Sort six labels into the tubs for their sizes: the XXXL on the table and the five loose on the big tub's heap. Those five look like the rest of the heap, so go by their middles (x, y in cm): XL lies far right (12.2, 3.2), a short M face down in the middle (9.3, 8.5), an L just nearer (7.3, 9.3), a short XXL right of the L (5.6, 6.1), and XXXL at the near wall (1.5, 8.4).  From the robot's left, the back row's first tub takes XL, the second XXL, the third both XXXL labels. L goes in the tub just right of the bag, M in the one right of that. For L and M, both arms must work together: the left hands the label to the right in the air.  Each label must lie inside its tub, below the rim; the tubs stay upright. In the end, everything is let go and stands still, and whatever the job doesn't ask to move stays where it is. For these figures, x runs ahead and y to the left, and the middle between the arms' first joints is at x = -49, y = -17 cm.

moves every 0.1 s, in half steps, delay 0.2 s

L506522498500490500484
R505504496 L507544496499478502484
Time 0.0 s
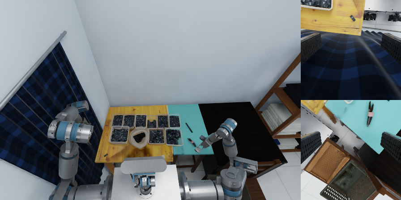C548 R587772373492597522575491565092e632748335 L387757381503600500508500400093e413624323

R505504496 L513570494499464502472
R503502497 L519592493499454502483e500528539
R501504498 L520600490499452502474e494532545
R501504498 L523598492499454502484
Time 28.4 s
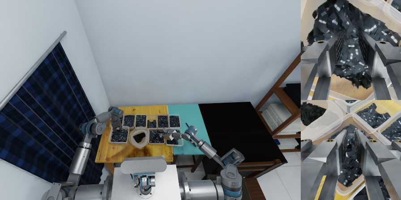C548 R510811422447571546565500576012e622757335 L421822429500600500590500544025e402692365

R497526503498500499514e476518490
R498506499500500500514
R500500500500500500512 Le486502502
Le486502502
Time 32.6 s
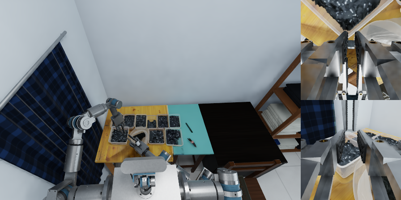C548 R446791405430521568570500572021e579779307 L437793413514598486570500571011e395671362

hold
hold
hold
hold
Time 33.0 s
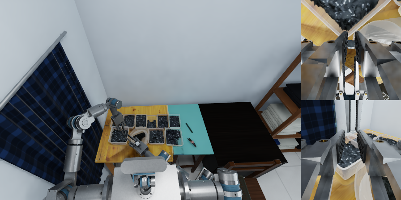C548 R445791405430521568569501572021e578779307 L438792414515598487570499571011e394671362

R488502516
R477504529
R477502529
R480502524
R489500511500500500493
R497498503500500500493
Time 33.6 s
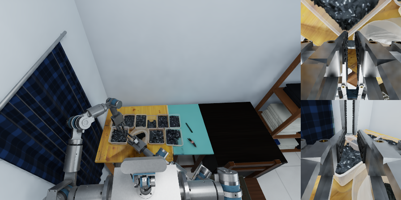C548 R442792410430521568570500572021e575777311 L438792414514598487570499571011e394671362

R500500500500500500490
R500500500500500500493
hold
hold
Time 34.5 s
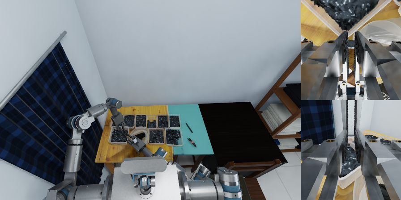C548 R440792411430521568570501572011e574777311 L438792414514598487570499571014e394671362

R544490463 L500500500
R582496474495500495500 L495504514506512500500
R613504488491500490500 L489510530511524503500
R627514511488502485500 L485518544519534507500
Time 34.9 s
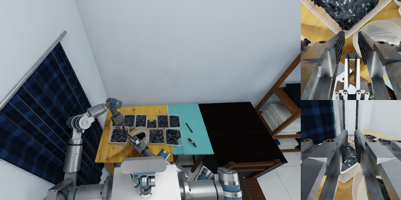C548 R447790406430521568569501572011e581778310 L438793414514598487572499570023e394671362

R627518525485500483500 L483522552524544510500
R626516530486500485500 L482524557522546511500
R628516529486502485500 L481526559520546513500
R630516529485500483500 L486548547516536512500
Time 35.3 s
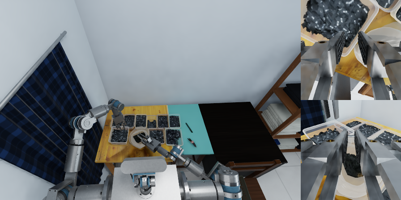C548 R477792410433536565570501572011e607772318 L434797425505600500591495541023e397674362

R628514529485500483500 L493570535511528509500
R629514531486502485500e585446514 L505582519505514505500
R628514529486500485500 L514588506
R628514527486500485500 L515570502
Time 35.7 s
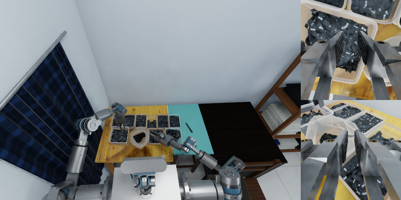C548 R504797415438551560570500572011e628761324 L433810433499600509598499521023e402683364

R626514530486502485500 L513550501
R614542529483502484500 L507524502e498538501
R599566529483502484500 L502506499e488520501
R560582523487500489500e489514497
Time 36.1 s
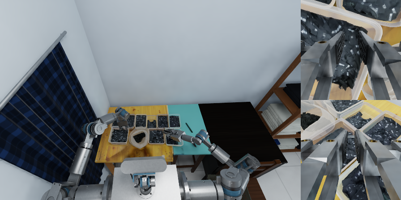C548 R531802422446565553570500572011e639752325 L435821434499600509598499521023e405694365

R528592517490500492500e468532496
R510574508492502494500
R504550505495500495500
R501524502498500499515
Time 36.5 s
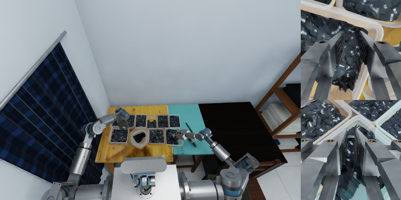C548 R540817426451572548570500571011e638752325 L435821435499600509598499521023e403696365

R498504499500500500515e490512492 Le490512501
R500500500500500500511e492512494 Le490512501
hold
hold
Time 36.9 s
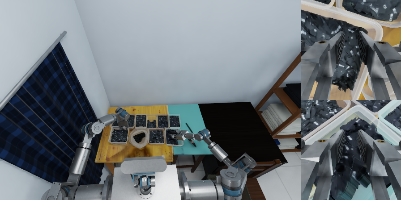C548 R540822426452574547570500571024e636755325 L435821435499600509598499521023e402697365

hold
hold
hold
hold
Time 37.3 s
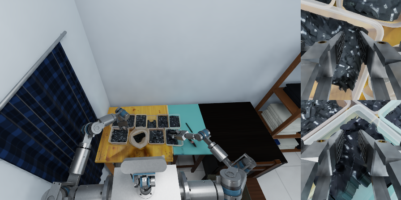C548 R540822426452574547570500571024e636755325 L435821435499600509598499521023e402697365

hold
hold
R506476492 L503504497
R513452486 L507508496500496500500
R519436485 L505512496
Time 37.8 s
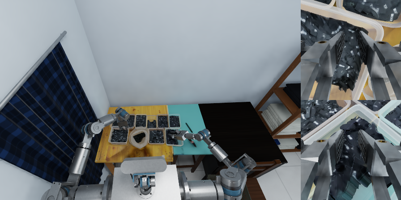C548 R540821426452574547570500571024e636754325 L435821434499600509598499521023e402697365

R522426482 L502516499
R519440486 L500514500
R514458490 L500512500
R507478496 L500506500500500500489e494518500
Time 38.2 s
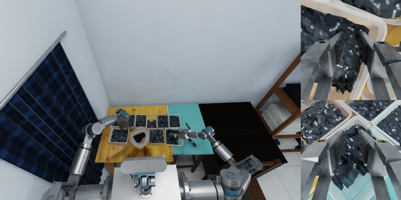C548 R544806422452574547570500571024e641750324 L436825433499600508597499523023e403699365

R502494499 L502502499500500500489e492516500
L500502500500500500492
hold
L500502500500500500493
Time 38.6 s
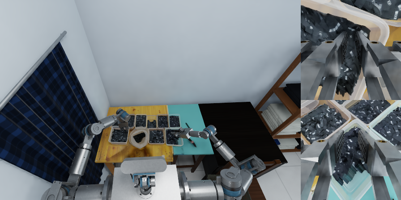C548 R545804421452574547570500571024e643749324 L436825434498600509597499523013e402701365

L500502500500500500493
L500502500500500500495
L500500500500502500495
L499500498500500500495
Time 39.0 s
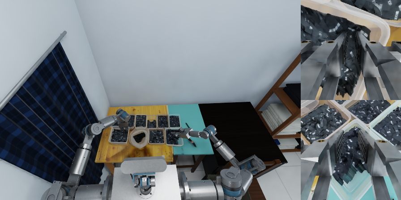C548 R545804421452574547570500571024e643749324 L435825434499600509597499523012e402702365

hold
Le498510499
Le498510499
hold
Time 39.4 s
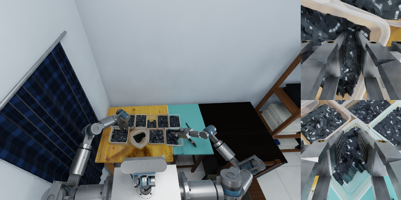C548 R545804421452574547570500571024e643749324 L436825434499600509597499523012e402702365

hold
hold
L493474498499500504490
L484448494498500507490
L482416496498500507490
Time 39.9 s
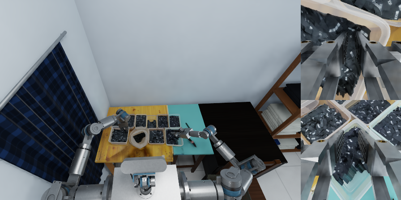C548 R545804421452574547570500571024e643749324 L435824433497600508597501523012e401699365

L485394498
L479412520507502504490
L468436544517502508490
L450472568524500510490
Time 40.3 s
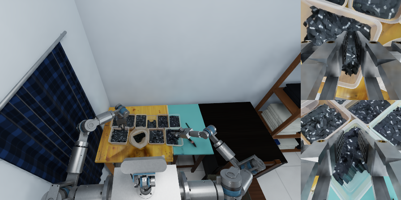C548 R545804421452574547570500571024e643749324 L432808433494599508597504523012e398689365

L432496587528502511490
L436528584525502510490
L447558572521502509490
L468580544512502507490
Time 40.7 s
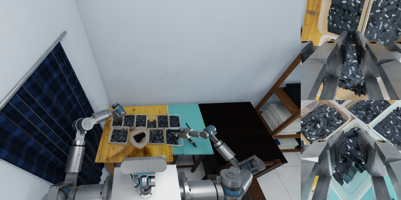C548 R545804421452574547570500571024e643749324 L420803448487596525597507523012e396685364

L487592522505500503490
L493576512
L495554505501500502490
L500526500501500502514
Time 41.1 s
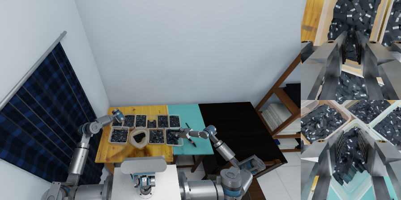C548 R545804421452574547570500571024e643749324 L414819457483593533597509524012e398698365

L501508498500502500513
L500500500500500500511
hold
hold
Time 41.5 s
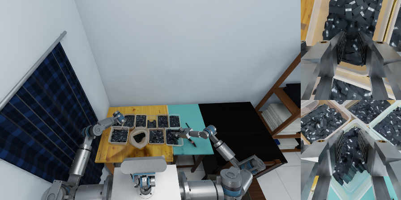C548 R545804421452574547570500571024e643749324 L414825457483593533597510523023e400704365

hold
hold
L503468495
L506438490
L506412492
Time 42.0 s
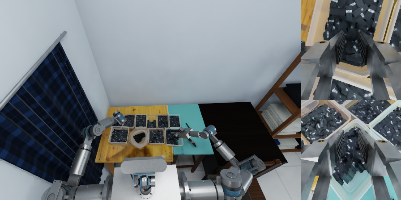C548 R545804421452574547570500571024e643749324 L414823456482593533597510524023e399700365

L507398488
L506418490
L505440495
L503470497
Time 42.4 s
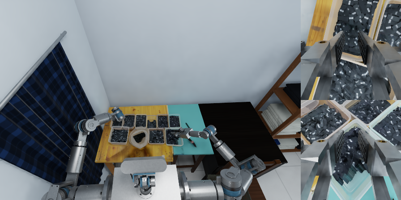C548 R545804421452574547570500571024e643749324 L415805455482592534597510523023e396686365

L500494500
hold
hold
hold
